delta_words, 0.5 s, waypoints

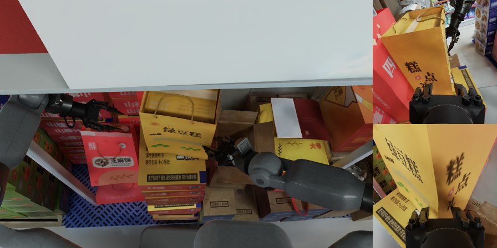R 105 1083 445, -47 70 54, 76 0 65, 52. L -205 971 475, 82 58 2, -10 18 -98, 52. Camera 1077, 2 90 43, 100 -2 0

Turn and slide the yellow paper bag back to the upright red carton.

R left 13 up 23 away 5 tipaway 0 L right 0 tipaway 0 close 1
